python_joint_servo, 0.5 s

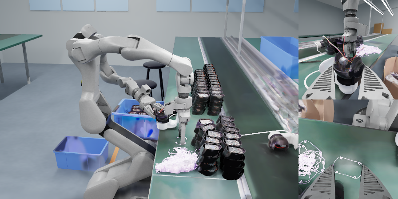R joints 25 -29 -143 -61 -34 63 14, 549 -277 14, 0 0 -100, -14 99 0, 82. L joints 94 42 38 -136 -26 22 5, 427 -116 80, 64 -73 -24, -75 -66 0, 87. Camera 530 -1766 776, -10 93 -34, 99 10 0
right.servo_j([0.444, -0.498, -2.496, -1.068, -0.597, 1.108, 0.250])
right.gripper.move(0.082)
left.servo_j([1.649, 0.732, 0.657, -2.365, -0.449, 0.384, 0.088])
left.gripper.move(0.087)

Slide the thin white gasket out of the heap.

right.servo_j([0.458, -0.508, -2.492, -1.098, -0.640, 1.110, 0.228])
right.gripper.move(0.077)
left.gripper.move(0.083)
